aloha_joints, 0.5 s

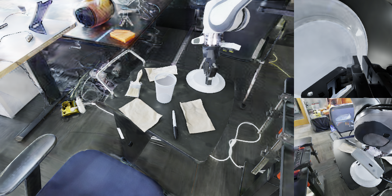R joints -49 50 26 -108 -7 132 -53, 491 -156 36, -22 38 -90, -45 78 44, 13. Camera 427 585 599, 34 -63 -70, -88 -47 0
[-0.855, 0.869, 0.448, -1.884, -0.123, 2.306, -0.934, 0.14]

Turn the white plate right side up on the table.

[-0.863, 0.980, 0.435, -1.571, -0.122, 2.040, -1.002, 0.65]
